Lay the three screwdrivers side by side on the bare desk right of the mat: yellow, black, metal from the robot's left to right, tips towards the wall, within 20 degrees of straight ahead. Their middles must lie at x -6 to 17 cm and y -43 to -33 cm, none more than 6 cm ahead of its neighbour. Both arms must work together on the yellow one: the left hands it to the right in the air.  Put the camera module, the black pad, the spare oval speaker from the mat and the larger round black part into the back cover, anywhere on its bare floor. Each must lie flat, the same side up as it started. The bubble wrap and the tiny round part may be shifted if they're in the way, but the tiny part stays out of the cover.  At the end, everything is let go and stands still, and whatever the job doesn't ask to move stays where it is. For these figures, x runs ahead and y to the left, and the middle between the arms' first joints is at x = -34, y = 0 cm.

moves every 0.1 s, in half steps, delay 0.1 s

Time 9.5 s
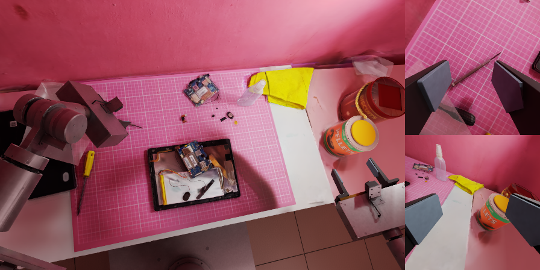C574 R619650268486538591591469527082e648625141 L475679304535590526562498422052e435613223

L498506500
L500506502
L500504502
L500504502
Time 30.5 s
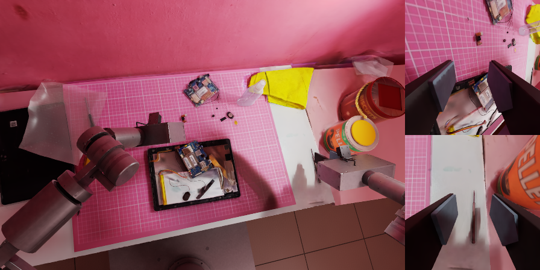C574 R618675279493588547599500515041e669629204 L501680297537588528591460507041e441615222

L375498571505466556500e533444536
L382476562510468550500e529448531
L400464552512474540500e523456522
L425466538509482530500e518466515
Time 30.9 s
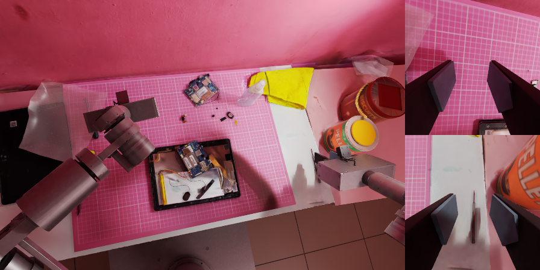C574 R618675279493588547599500515041e669629204 L476677310495593537596494528041e447605228

L456476523505490517500e511478510
L486490510503496507500e504492503
hold
hold
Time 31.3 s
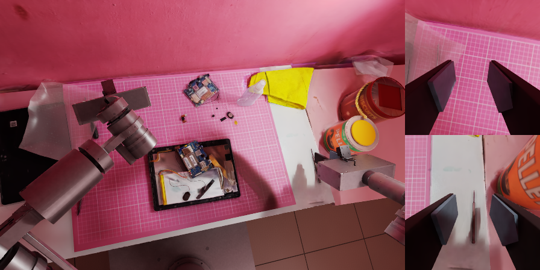C574 R618675279493588547599500515041e669629204 L470674313486591539595501533041e449601230

hold
hold
L500512500500500498482
L500522500500500498482
L500522498500500500492
